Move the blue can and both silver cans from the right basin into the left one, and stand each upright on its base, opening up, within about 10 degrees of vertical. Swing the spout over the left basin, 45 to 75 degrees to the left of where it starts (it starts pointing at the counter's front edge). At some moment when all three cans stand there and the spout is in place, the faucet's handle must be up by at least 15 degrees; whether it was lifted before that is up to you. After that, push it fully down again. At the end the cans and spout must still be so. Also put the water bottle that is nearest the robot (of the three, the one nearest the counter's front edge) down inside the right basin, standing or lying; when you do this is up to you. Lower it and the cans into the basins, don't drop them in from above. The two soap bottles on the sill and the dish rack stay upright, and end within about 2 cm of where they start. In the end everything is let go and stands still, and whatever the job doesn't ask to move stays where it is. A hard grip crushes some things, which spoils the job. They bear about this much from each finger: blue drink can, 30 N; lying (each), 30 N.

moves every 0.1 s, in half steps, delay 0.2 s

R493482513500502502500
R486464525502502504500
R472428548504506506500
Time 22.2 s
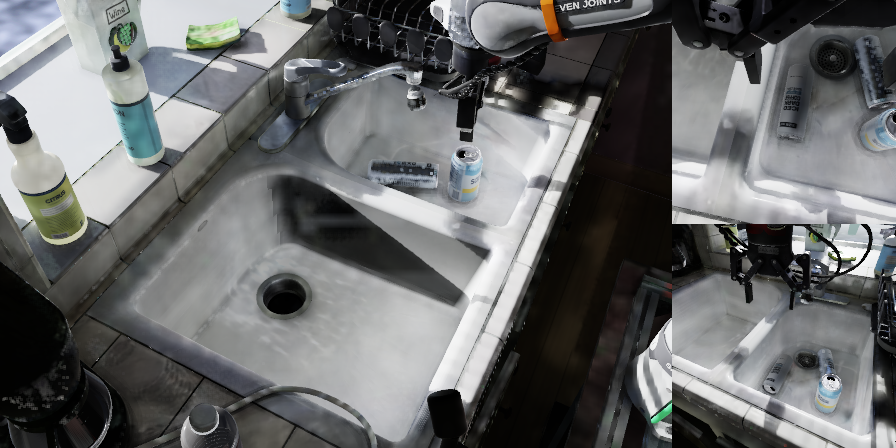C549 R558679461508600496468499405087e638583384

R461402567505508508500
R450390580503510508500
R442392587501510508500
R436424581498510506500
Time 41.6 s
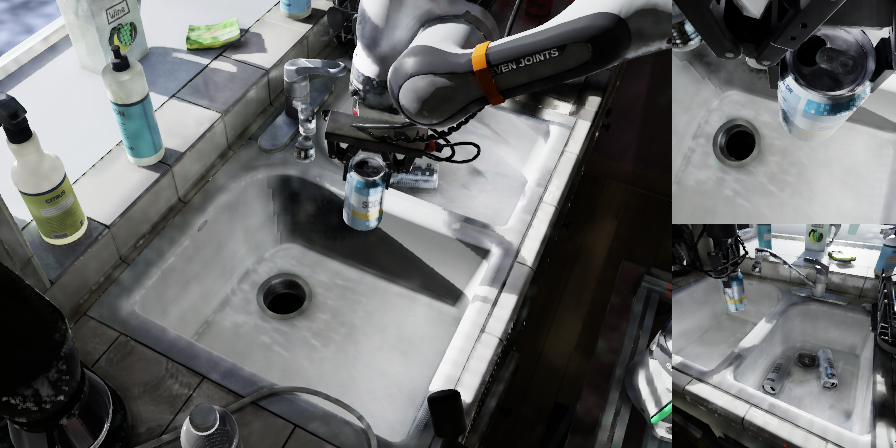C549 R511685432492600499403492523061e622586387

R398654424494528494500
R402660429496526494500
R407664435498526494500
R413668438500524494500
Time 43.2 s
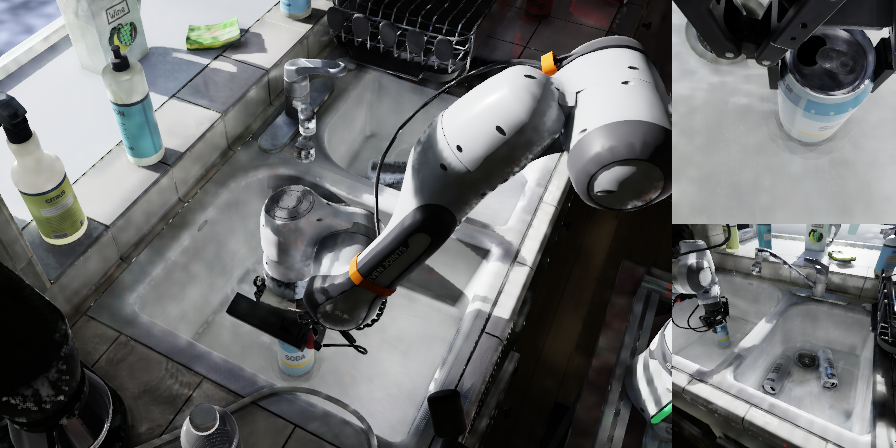C549 R482750403497600501413497549061e577613388

R494512506
R494512506
R496512504
R496510502
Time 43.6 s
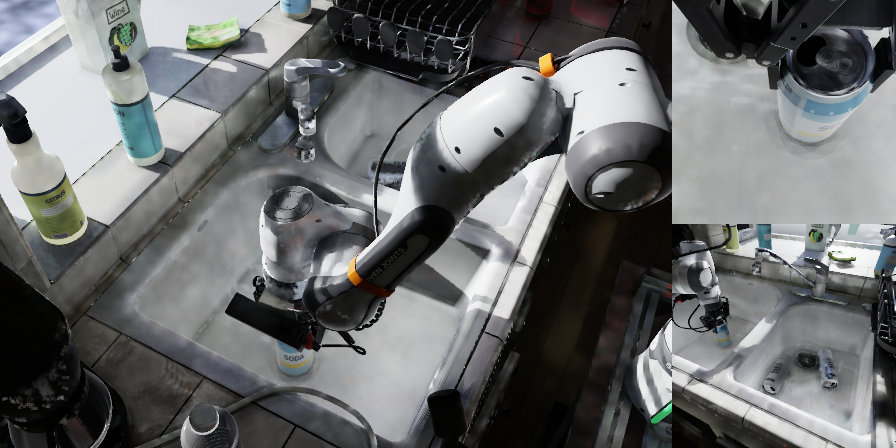C549 R482751404496600501413496550061e576614388

R498506502
R500504500
hold
hold
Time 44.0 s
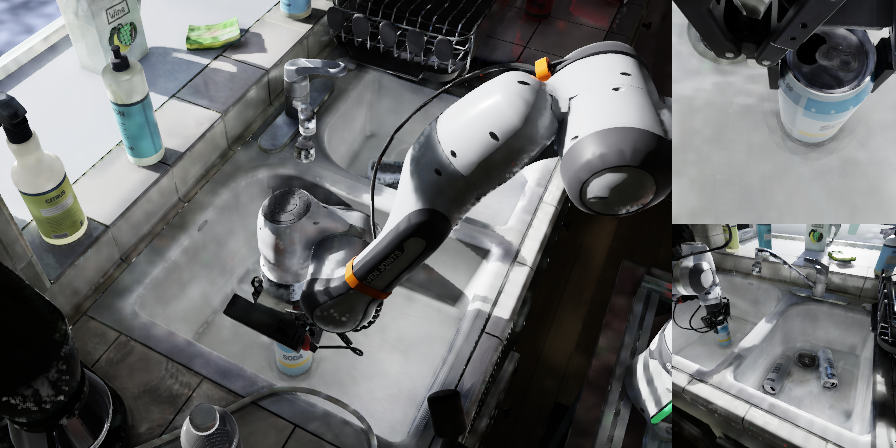C549 R481752404497600502414496550061e575615388

hold
hold
R502500498500500498523
R502500498500500498523
R502500500500500498520
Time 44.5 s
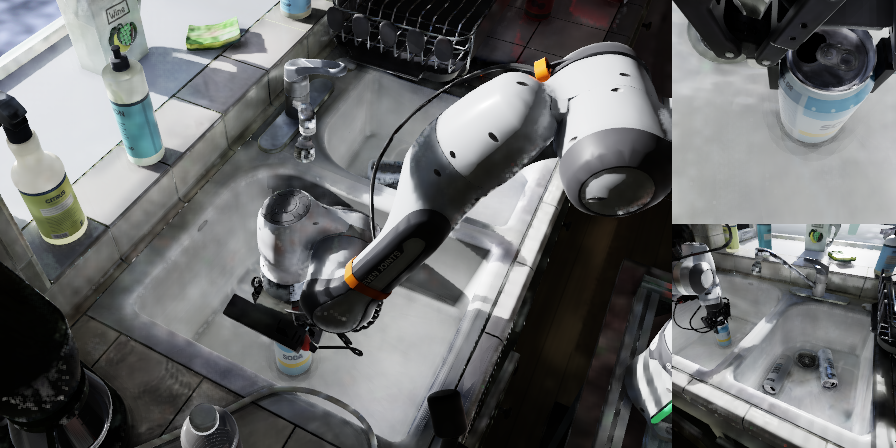C549 R481752404497600502414496550063e575615388

R502498500500500498510
R502496502
R502494502
R502496502
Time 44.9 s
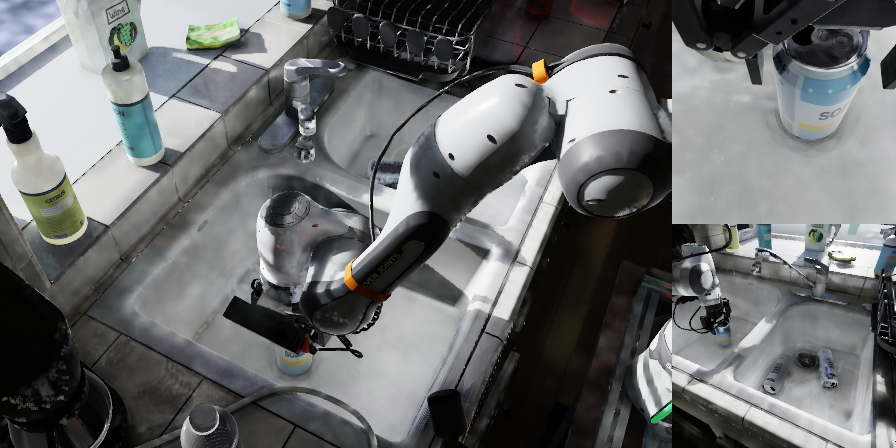C549 R481753404497600502414497550085e575615387

R502496502
hold
hold
hold
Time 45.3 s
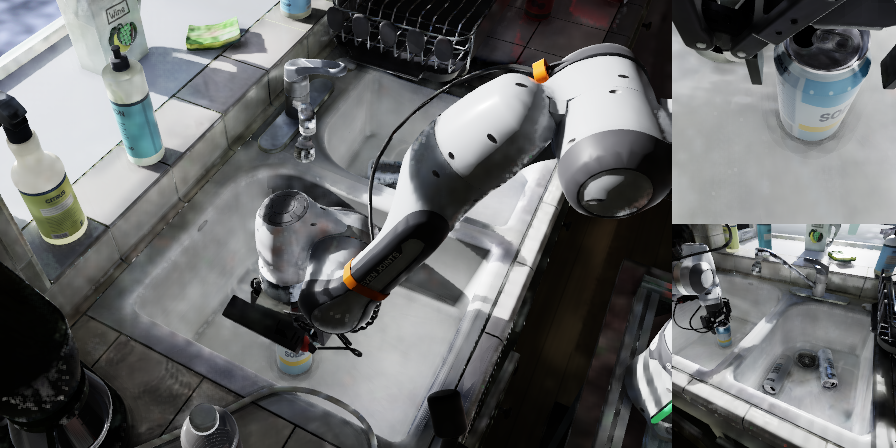C549 R481752404498600502414497550085e575615387

R502478500
R504458502498498500500
R510432505498494502500
R517412511498490502500
R536384523498478504500
R555366538496468504500
